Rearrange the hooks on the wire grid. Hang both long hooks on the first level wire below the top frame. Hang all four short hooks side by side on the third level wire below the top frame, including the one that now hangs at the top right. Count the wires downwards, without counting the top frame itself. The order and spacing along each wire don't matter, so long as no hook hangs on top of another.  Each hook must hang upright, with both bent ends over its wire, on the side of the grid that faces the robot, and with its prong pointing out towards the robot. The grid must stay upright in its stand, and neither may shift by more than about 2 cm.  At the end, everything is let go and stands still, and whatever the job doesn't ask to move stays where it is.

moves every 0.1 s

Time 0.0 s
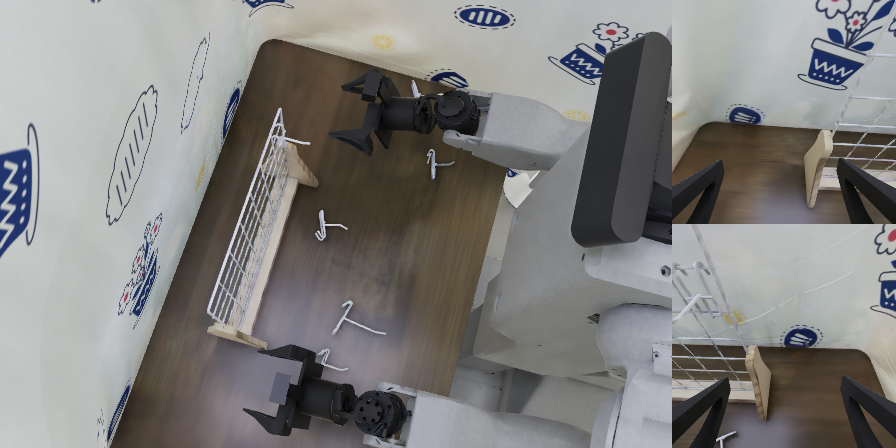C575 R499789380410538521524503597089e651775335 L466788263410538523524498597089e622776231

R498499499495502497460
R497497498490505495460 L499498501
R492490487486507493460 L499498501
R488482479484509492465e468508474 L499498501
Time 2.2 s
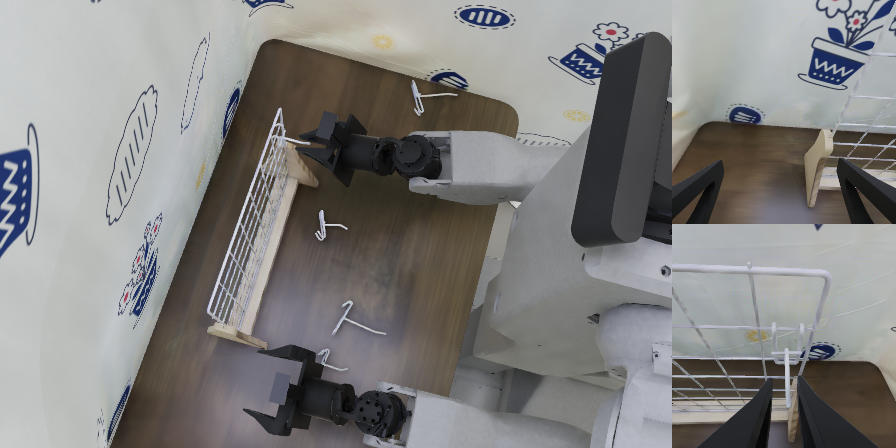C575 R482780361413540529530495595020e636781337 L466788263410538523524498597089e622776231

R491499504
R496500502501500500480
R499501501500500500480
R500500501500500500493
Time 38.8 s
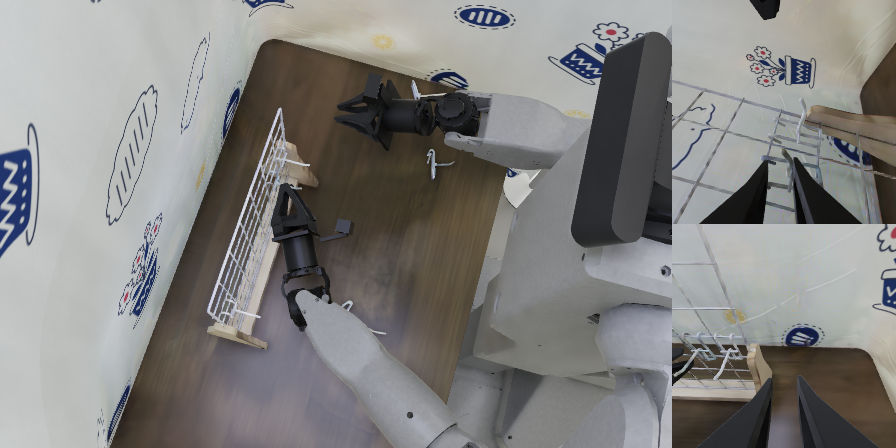C575 R499790379410538520523504597020e653775338 L478802349480487597517597516020e562781220

L523515469492500504500
L528528468483499507500
L524530469477499511500
L520528471475500513500
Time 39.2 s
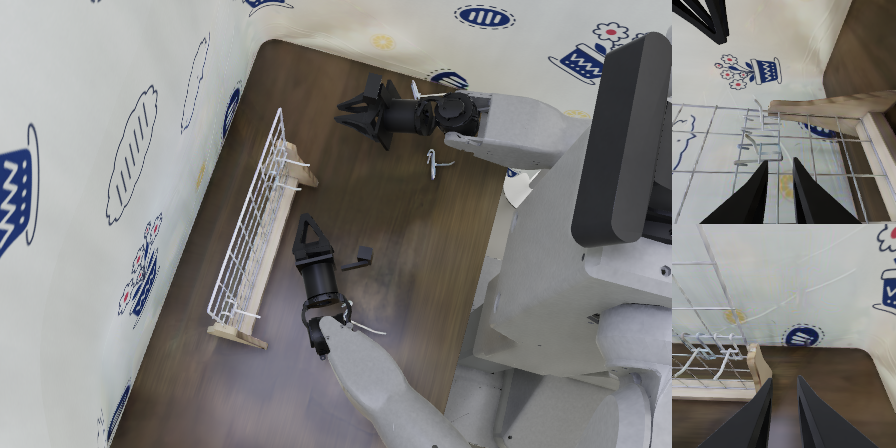C575 R499790379410538520523504597020e653775338 L487812337479510597505599491020e568778206

L517527472474500513511
L513524471474500513511
L514523471474500513506
L514523472474500513500
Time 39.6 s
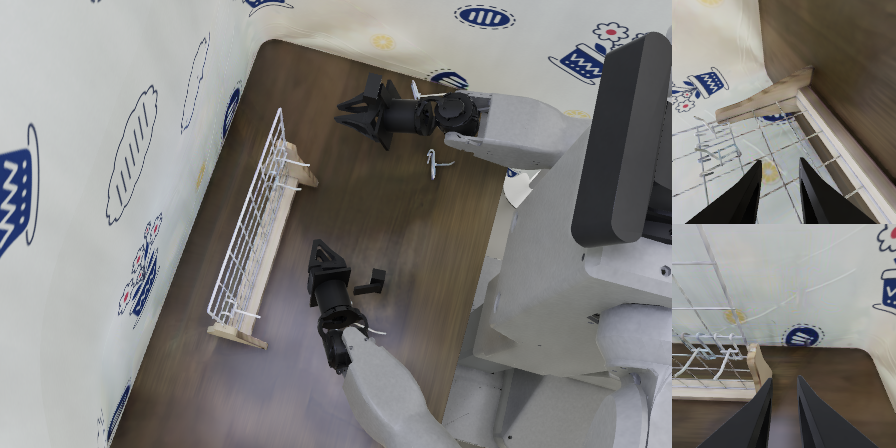C575 R499790379410538520523504597020e653775338 L491823325474543587486587453029e569773194

L516524471475500512500
L516522471475500512500
L515521470474500512500
L515519470474500511500
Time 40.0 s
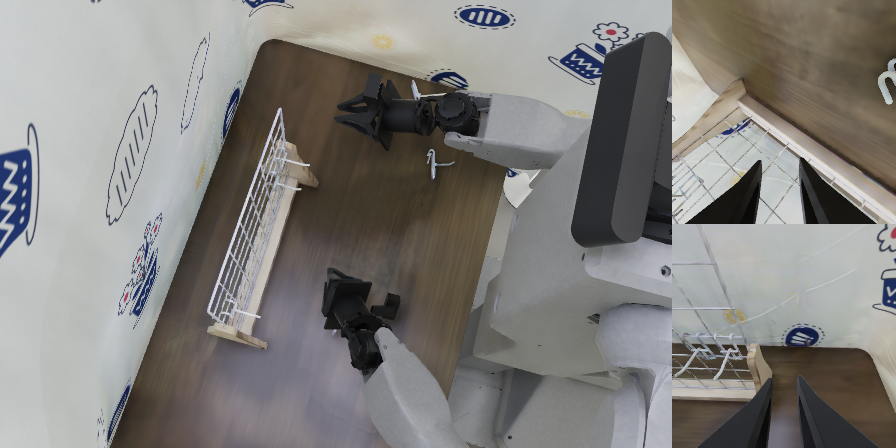C575 R499790379410538520523504597020e653775338 L497833313464567564473559423029e571769187

L516518470474500511500
L517517470474501511500
L517516473477501509500e501496494
L515514475479500508500
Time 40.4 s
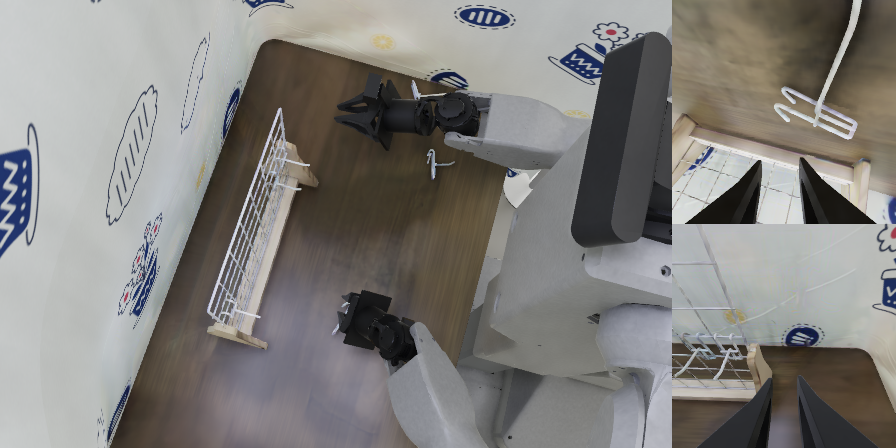C575 R499790379410538520523504597020e653775338 L503840300452580537467522408029e572768184

L511513478482500507500
L510512483485501505500
L508514490490500503500
L507516495494500502500
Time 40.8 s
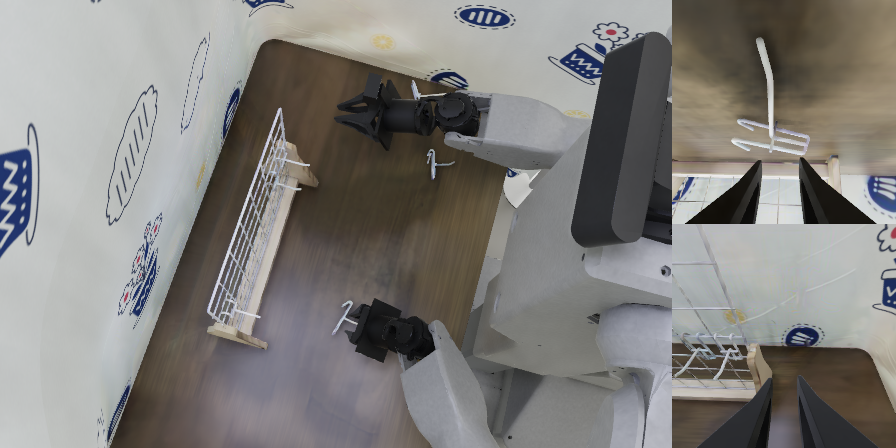C575 R499790379410538520523504597020e653775338 L506845292446582521466501406029e573768184

L504509499e495501502
L501503501e493499499
L498499501
L494497500
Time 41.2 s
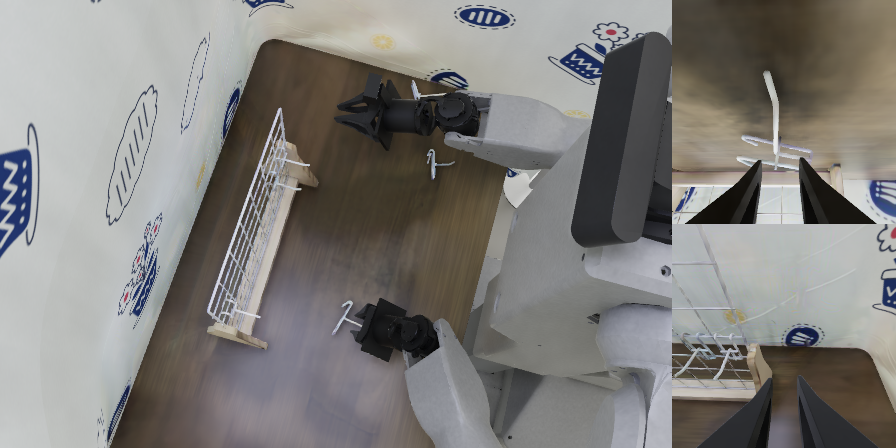C575 R499790379410538520523504597020e653775338 L508848293447582520465500406029e572768185

L497499500
hold
hold
L501502502
L501505503
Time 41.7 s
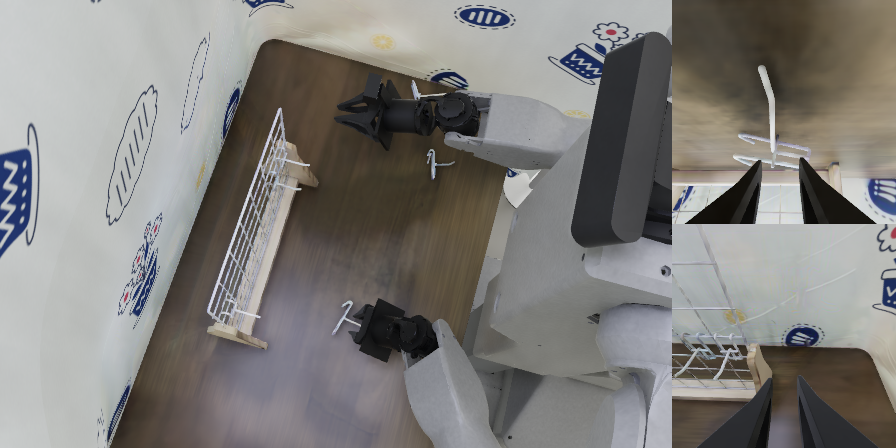C575 R499790379410538520523504597020e653775338 L507848292446582519466500406029e572768185

L501507504500500499500
L502507505e492501503
L502506506e490500502
L499506503
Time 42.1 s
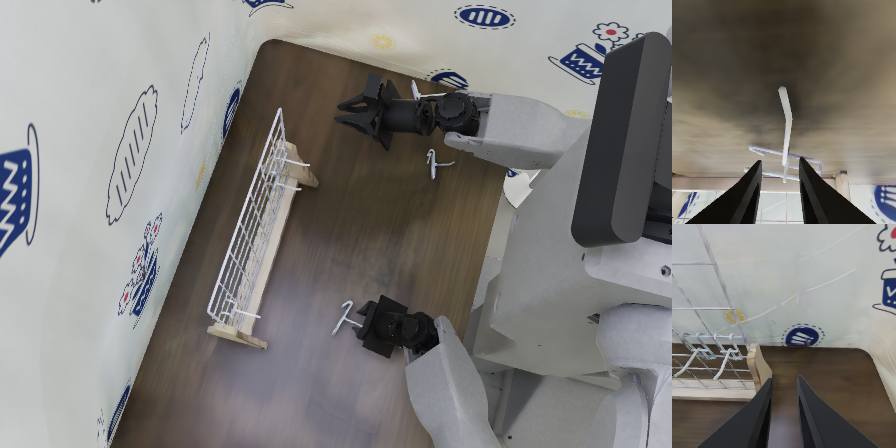C575 R499790379410538520523504597020e653775338 L509851295447583520465501406029e570769186

L497506500
L499508500
L500506501
L501506502e493499500
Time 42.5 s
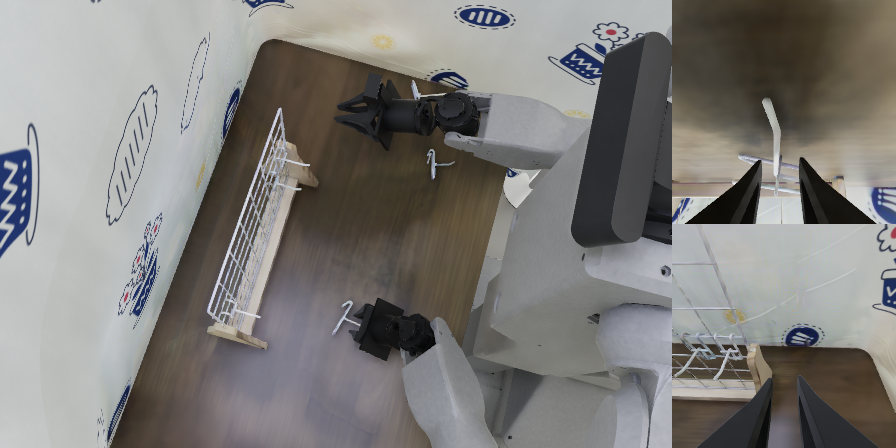C575 R499790379410538520523504597020e653775338 L508853294447582519466500406029e569769187

L501507502e491499500
L499507500
L496506498
L499507500
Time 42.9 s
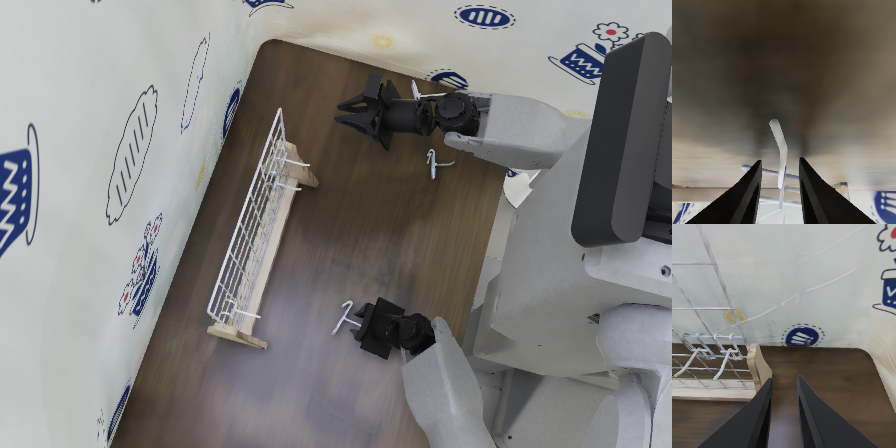C575 R499790379410538520523504597020e653775338 L508855294447582520466500406029e568769187

L500508501
L500500500
L500500500
hold
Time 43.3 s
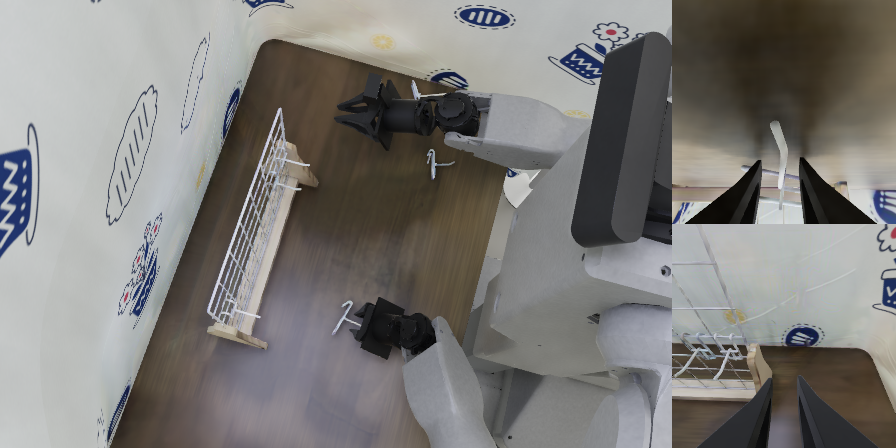C575 R499790379410538520523504597020e653775338 L508855294446582519466500406030e568769188

hold
L500501501500500500471
L500500501500500500471
L501500501500500500485
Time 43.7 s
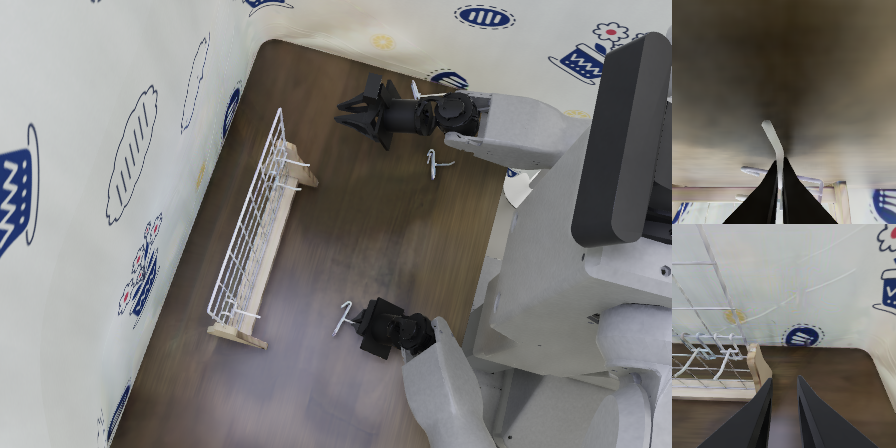C575 R499790379410538520523504597020e653775338 L508855294446582519466500406004e568769188

hold
hold
hold
L501493500
L500485500
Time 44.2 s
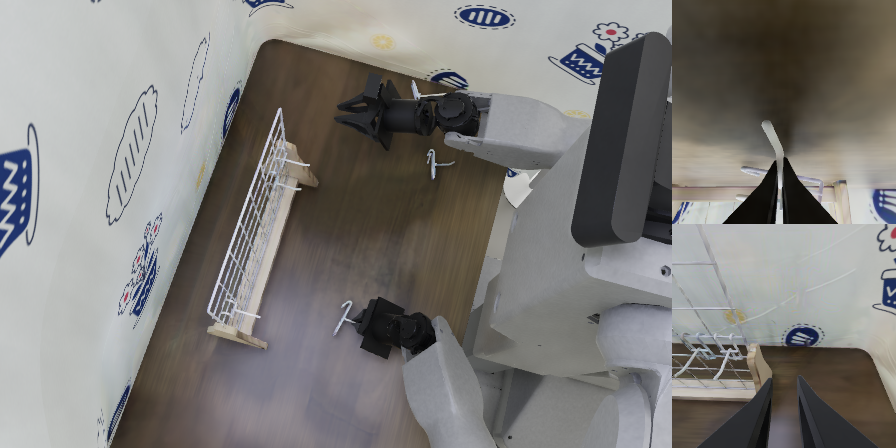C575 R499790379410538520523504597020e653775338 L508854295446582519466500406004e567769188

L495474509506499497497
L488467515510497494497
L482462524516496490497
L479458533522495488497
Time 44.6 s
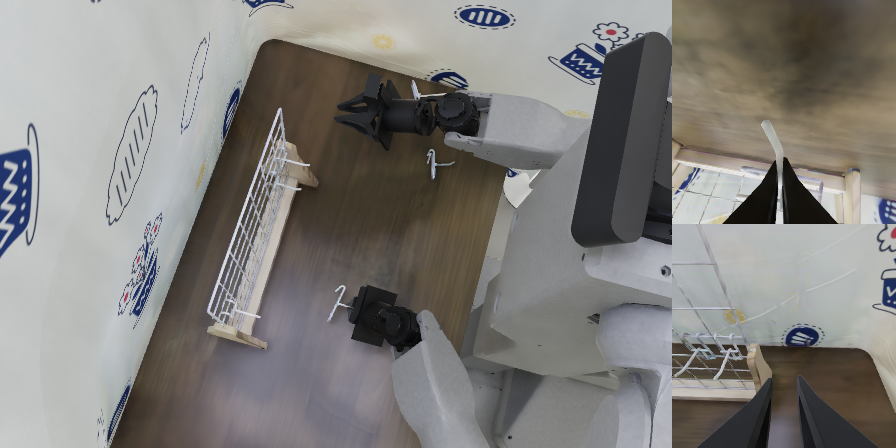C575 R499790379410538520523504597020e653775338 L504842303455584532472521406004e566769187

L478456534524495488497
L481456532524496488497
L485455530524498488497
L485454529524498488497
